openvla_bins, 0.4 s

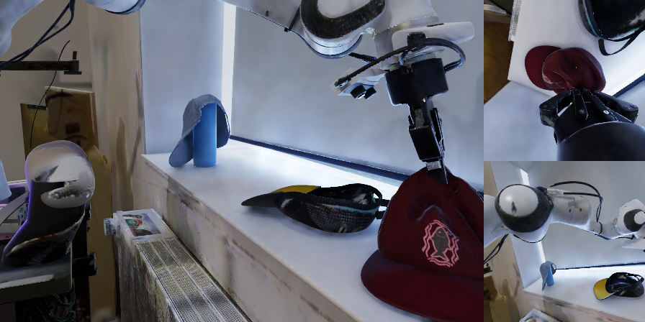R 282 23 562, 23 97 3, 53 -15 83, 6. Camera 250, 1 -98 -19

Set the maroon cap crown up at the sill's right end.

128 128 128 128 129 129 0
